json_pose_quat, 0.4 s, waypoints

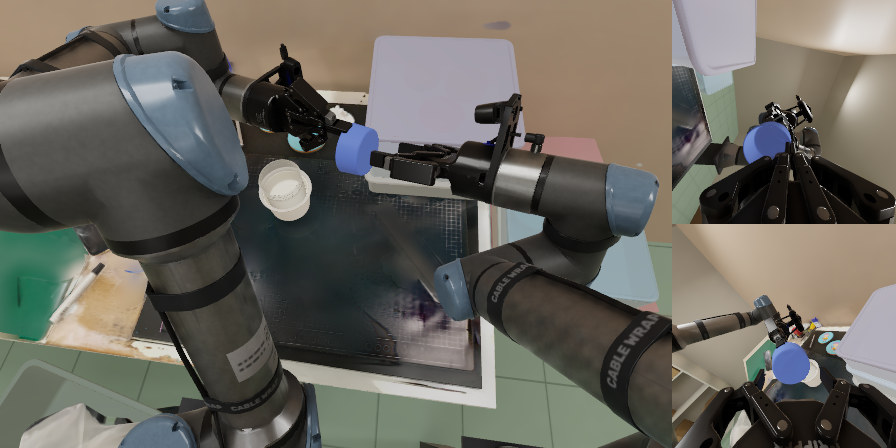R 445 1 305, 37 89 -28, 67 -46 -59, 88. L 476 68 319, -38 -92 14, 18 7 98, 3. Camera 80 5 774, 45 10 -89, 12 -99 -5
{"right": {"position": [0.445, 0.001, 0.305], "rotation": [0.477, -0.772, -0.206, -0.365], "gripper": 0.088}, "left": {"position": [0.476, 0.068, 0.319], "rotation": [0.728, 0.652, -0.083, -0.195], "gripper": 0.003}}

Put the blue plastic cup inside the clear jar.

{"right": {"position": [0.435, -0.022, 0.313], "rotation": [0.478, -0.773, -0.206, -0.364]}, "left": {"position": [0.485, 0.116, 0.265], "rotation": [0.497, 0.856, -0.060, -0.130], "gripper": 0.000}}
